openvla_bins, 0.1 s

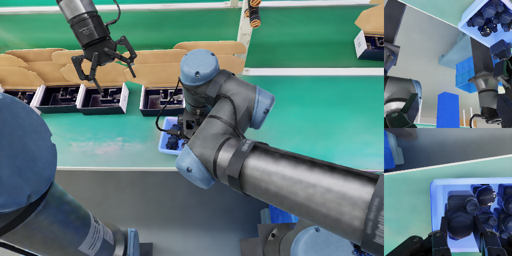R 30 18 706, 6 45 89, -99 -10 11, 32. L -192 -112 591, 38 86 33, 88 -45 17, 88. Camera 772, -6 -45 -89

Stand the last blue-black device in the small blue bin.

128 129 130 128 128 128 0 128 128 128 128 128 128 255
